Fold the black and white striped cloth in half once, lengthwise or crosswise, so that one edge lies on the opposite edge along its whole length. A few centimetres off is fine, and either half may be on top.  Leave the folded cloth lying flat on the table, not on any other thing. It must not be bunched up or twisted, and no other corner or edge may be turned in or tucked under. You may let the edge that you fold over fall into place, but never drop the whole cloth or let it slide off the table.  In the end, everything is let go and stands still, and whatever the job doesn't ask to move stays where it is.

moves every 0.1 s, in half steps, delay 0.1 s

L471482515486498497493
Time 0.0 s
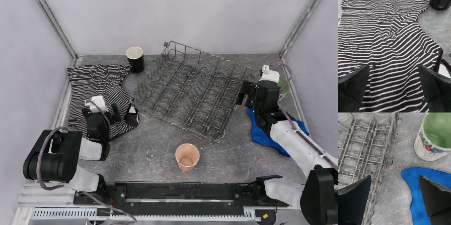C560 R577679367521548585597503474088 L420695366481520596598502519088

L441462529472496491493
L420450544463494490487
L424454548461498488492
L451504526453506486494
L457546512443508485492
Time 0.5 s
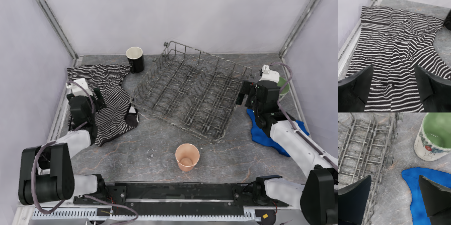C560 R577679367521548585597503474088 L404682376474529592596501527074

L451546514443508485493
L451528520453506486495
L445520529457506488492
L443522527459506488492
L447526525461506488494
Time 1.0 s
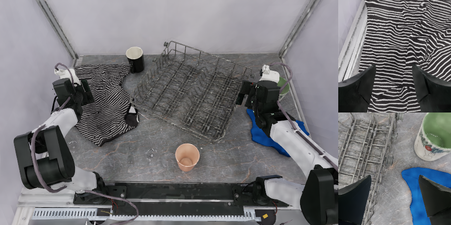C560 R577679367521548585597503474088 L392687381476555580596500529060

L443530525461504488492
L447530523461506488493
L451528522465506488495
L469520512474506491500
L478520503476506491493
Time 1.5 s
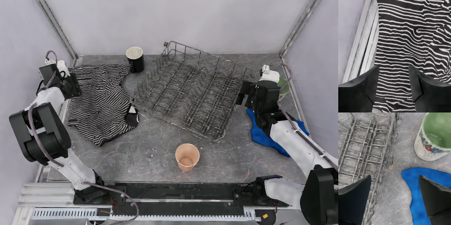C560 R577679367521548585597503474088 L379692388478571567595500531053

L484516503480506493493
L479512513482504493494
L479512511486504495500
L482510505486504495500
L486508505488504495500
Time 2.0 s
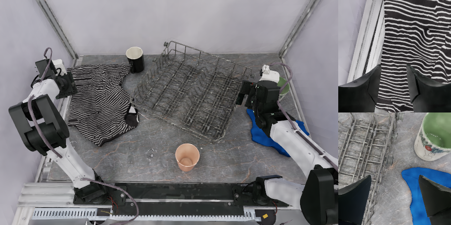C560 R577679367521548585597503474088 L375696389480578559595501531045

L486504507490504494500
L486504509492504496500
L486504507492504496500
L490504504494504496500
L494500504496504496500
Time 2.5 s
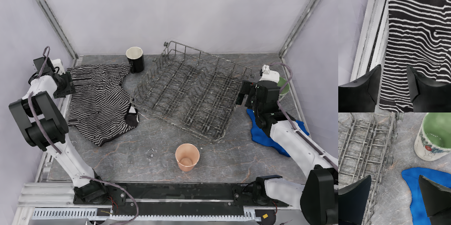C560 R577679367521548585597503474088 L372697391481581555595501531045

L496498502
L498494502
L498494506
L500494506
L500494506
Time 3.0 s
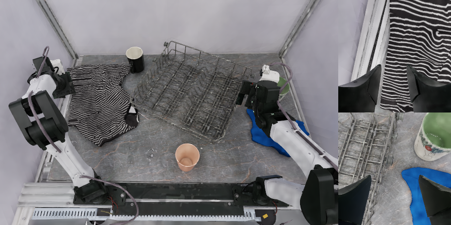C560 R577679367521548585597503474088 L372697391482582554595500530045

hold
hold
hold
hold
hold
